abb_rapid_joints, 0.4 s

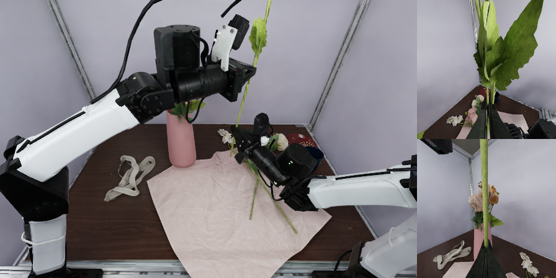R joints 51 86 39 66 9 -2, 301 -76 321, 72 63 31, 66 -75 0, 1. L joints -61 113 133 -22 -5 3, 285 -94 499, 55 -83 -3, -83 -55 -6, 3. Camera -157 0 667, 77 0 -64, 0 -100 1
T_ROB_R: MoveAbsJ [50.5,86.3,39.0,65.6,9.1,-2.1], vmax, fine, tool0;
T_ROB_R: g_MoveTo 1.0;
T_ROB_L: MoveAbsJ [-61.2,112.6,133.0,-22.0,-5.0,2.8], vmax, fine, tool0;
T_ROB_L: g_MoveTo 2.7;

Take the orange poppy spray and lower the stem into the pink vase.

T_ROB_R: MoveAbsJ [50.5,86.3,39.0,65.5,9.2,-2.1], vmax, fine, tool0;
T_ROB_R: g_MoveTo 34.3;
T_ROB_L: MoveAbsJ [-61.5,112.7,132.8,-22.0,-5.6,2.9], vmax, fine, tool0;
T_ROB_L: g_MoveTo 0.0;
